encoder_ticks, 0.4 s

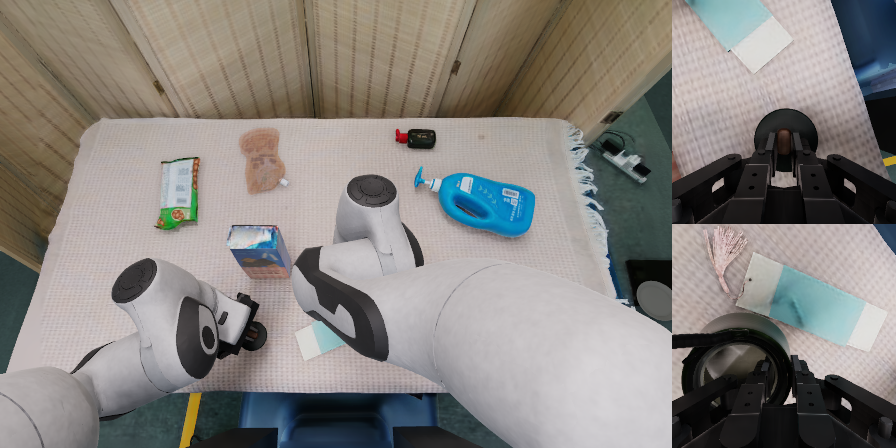R joints 19 5 6 -144 13 143 106, 394 -44 99, -14 9 -99, -67 72 16, 15. L joints -7 -10 -5 -169 -34 152 85, 295 170 75, -9 -24 -97, -94 34 1, 12. Camera 196 -33 857, 41 2 -91, -1 -100 -2
2267,2108,2113,413,2196,3678,3254,15,1968,1934,1996,126,1658,3778,3013,12

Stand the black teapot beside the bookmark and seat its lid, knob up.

2293,2196,2124,484,2201,3700,3324,0,1974,1936,1989,125,1665,3793,2990,0
